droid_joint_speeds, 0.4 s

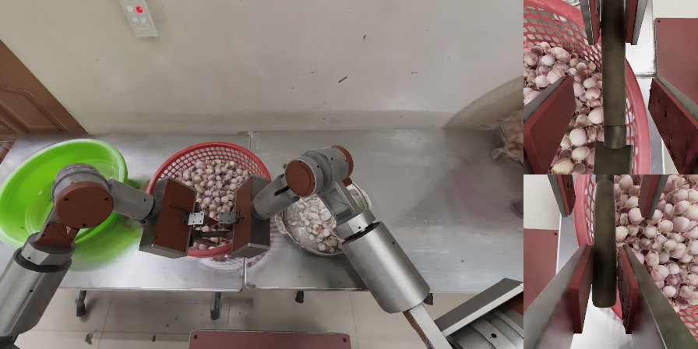R joints 148 -106 -118 -46 42 87 -56, 500 97 206, -1 50 -87, 100 0 -1, 15. L joints -113 -90 119 -96 -40 96 49, 501 147 202, 0 -55 -84, -100 0 0, 45. Camera 303 3 796, 52 3 -85, 1 -100 -2

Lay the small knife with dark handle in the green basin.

[0.00, 0.00, 0.00, 0.00, 0.00, 0.00, 0.00, 1.00, 0.00, 0.00, 0.00, 0.00, 0.00, 0.00, 0.00, 0.99]
